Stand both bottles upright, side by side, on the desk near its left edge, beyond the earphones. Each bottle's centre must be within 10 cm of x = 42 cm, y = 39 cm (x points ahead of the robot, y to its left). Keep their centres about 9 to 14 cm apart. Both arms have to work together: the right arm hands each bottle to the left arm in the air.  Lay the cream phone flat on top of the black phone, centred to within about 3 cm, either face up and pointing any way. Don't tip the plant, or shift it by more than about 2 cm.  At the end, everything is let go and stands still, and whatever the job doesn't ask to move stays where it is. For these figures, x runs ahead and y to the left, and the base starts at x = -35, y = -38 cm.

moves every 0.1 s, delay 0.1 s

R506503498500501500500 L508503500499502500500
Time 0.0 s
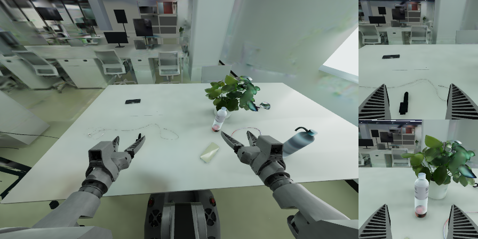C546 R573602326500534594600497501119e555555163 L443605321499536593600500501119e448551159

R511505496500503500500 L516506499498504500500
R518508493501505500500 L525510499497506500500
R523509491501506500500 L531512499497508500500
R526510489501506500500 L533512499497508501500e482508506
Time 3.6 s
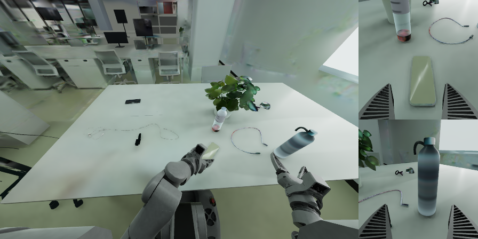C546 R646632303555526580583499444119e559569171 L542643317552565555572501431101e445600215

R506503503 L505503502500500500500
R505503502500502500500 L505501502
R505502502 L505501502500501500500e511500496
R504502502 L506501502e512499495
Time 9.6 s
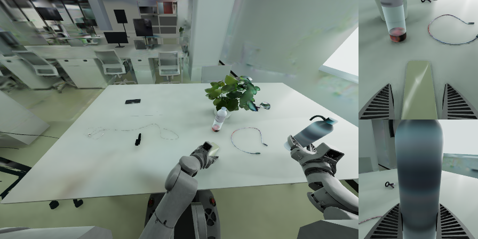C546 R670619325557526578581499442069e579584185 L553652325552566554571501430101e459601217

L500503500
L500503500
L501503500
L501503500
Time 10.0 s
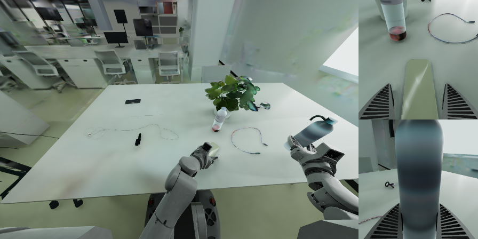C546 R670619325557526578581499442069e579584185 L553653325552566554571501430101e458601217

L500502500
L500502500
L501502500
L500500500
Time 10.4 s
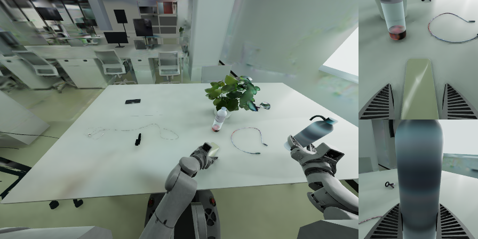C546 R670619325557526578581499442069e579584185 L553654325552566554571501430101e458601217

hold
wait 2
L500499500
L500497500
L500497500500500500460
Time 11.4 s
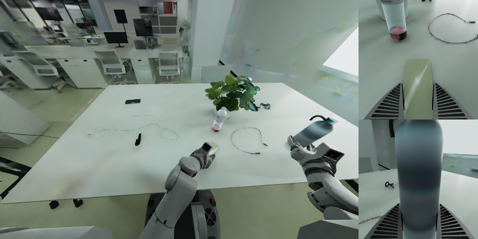C546 R670619325557526578581499442069e579584185 L553653325552566554572501430058e458601217

L501500500500500500460
hold
L500498500
L500496500
L500486501
L500477502
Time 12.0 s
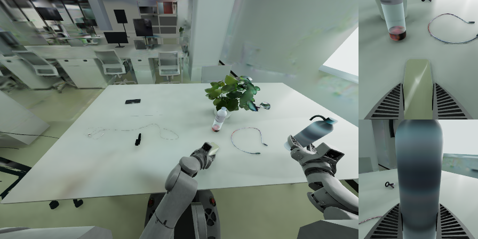C546 R670619325557526578581499442069e579584185 L553652325552566554571501430058e459601217

L500468503
L499462502
L499474503
L499490504
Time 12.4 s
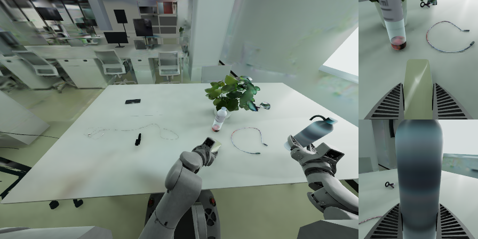C546 R670619325557526578581499442069e579584185 L553641324552566554571501430058e460601221

L499498502
L499499502
L499499502
L499498502
L499499501e503499497
Le503499496
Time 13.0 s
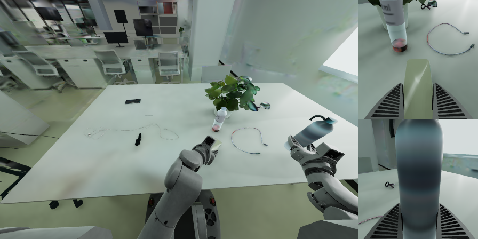C546 R670619325557526578581499442069e579584185 L553640325552566554572501430058e460601222

hold
hold
hold
B504503495
B508506491
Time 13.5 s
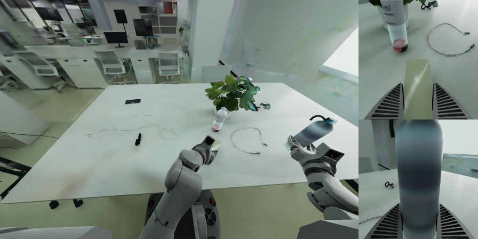C546 R670619325557526578581499442069e579584185 L553639325552566554572501430058e461601222

B511510486
B514513484
B515514483
B516515483
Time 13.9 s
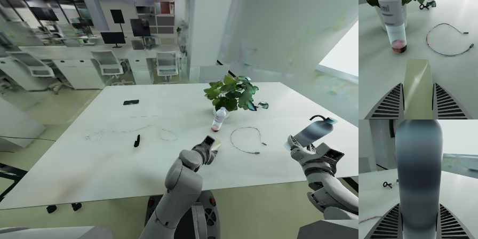C546 R665622328557526578581499442069e573587188 L547643328552566554572501430058e456604224

B516515483
B516515483
B516516483
B516516484
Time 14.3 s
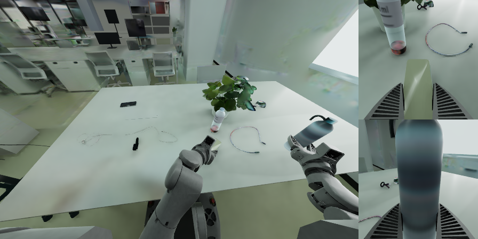C547 R668622324557526578581499441069e576586184 L551642325553566554571501430058e458604221

B516516484
B516516483
B516515483
B516515483
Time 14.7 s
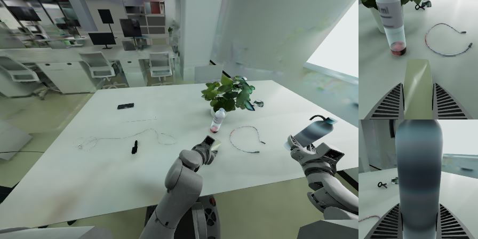C545 R662621330556526579581499442069e571585189 L544641329552566555572501430058e453603225

B516515483
B516515483
B516516483
B516516483
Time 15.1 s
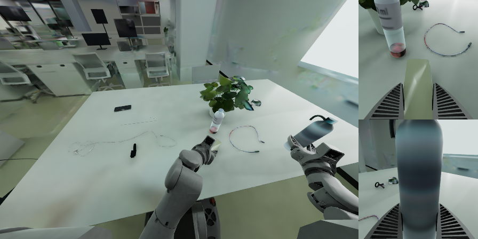C545 R668617327557526578581499441069e576582187 L550638327552566554571501430058e458599224

B516516483
B516516483
B516516483
B516516484
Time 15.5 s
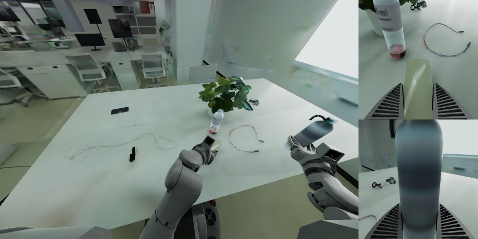C545 R665619330557526578581499442069e574584190 L547640330552566554571501430058e456601226

B516515483
B516515483
B512512488
B509509493
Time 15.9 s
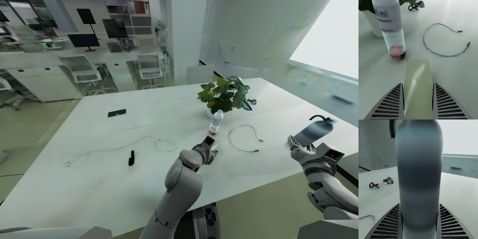C544 R667616332556526579582499442069e576580192 L549636332552566555572501431058e458598227

B505506497
B503504498
hold
hold
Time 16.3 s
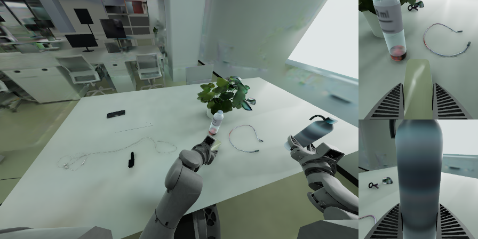C544 R667616333556526579582499442069e577580191 L549636331552566555572501431058e458598227

hold
hold
R487500500500497500490 L488500505500498500490
R474500501500495500490 L476499510500496500490
R464502501499493501490 L469499512500494500490
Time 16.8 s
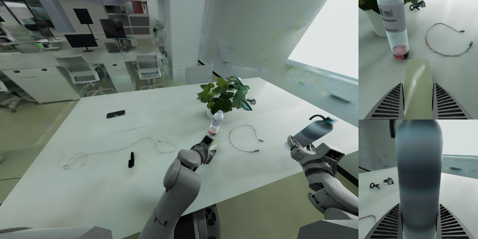C544 R664615333554526580583499444069e576579190 L546636333551566556574501432058e458598226

R462502500499493501490 L467500512500493500490e498497485
R462502500500493500490 L467500511500494500490e501497484
R462502500500493500490 L470498511500494499490
R462502500500493500490 L469497512500493499490
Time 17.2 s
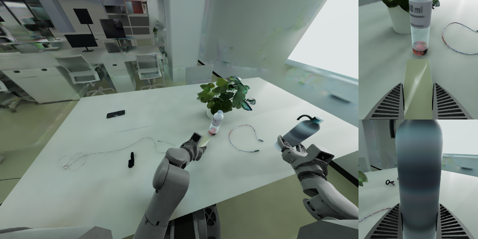C544 R649615333546526585588499452069e573575185 L532636338545566560579501439058e456597222

R462502500500493500490 L469497512500494500490
R463502500500493501490 L470498512500494500490
R462501500500493501490 L467500512500494499490e502498493
R462501500499493500490 L469499511500494499490e504498492
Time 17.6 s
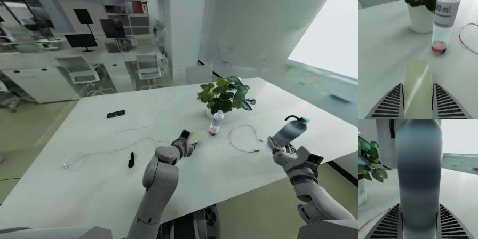C544 R635616333538526589592499461069e571570180 L518636343539566564585502447058e455597219

R462501500499493500490 L470497512500493500490
R462501501500492500490 L469497513500493500490
R463501501500492500490 L467499512500493499490
R462501500500493500490e492492494 L468498513500494499490
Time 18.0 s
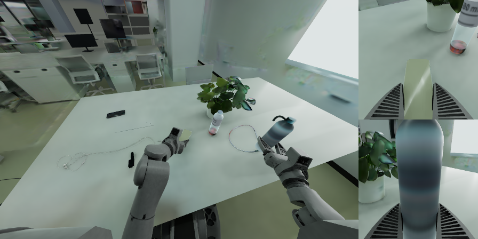C544 R620616333529526592595499470069e569566177 L504636348532566568590502456058e456596218

R461501500500493500490e492492494 L470497513500494499490
R463501500500493501490 L470496513500494499490
R463500501500493501490 L471497513500494499490
R461500501500493500490 L469497514500493499490
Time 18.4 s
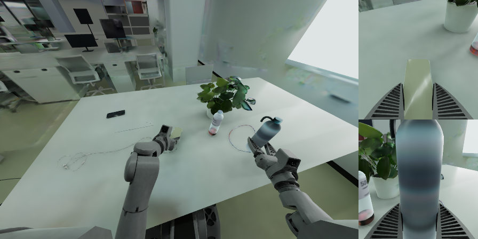C544 R605616333520526594598499479069e567563174 L490636353526566571593502464058e455596218

R462500501500493500490 L470497514500494499490
R462500501500492500490 L471497514500494499490
R461500501500492500490 L470497514500493499490e503502509
R461500501500493501490 L471498513500494499490
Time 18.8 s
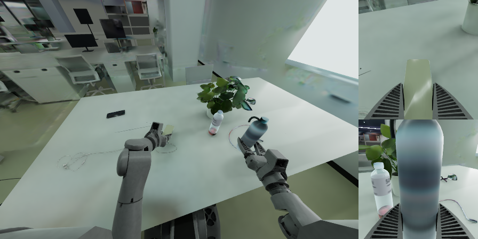C545 R592618329511526596599499489069e568563169 L477638354520566573596502472058e455600218

R462500503500493501490 L469498514500494500490
R461500504500492500490 L468498515500493500490
R461501504500492500490 L470498514500493499490
R461501504500493500490 L470498514500494499490
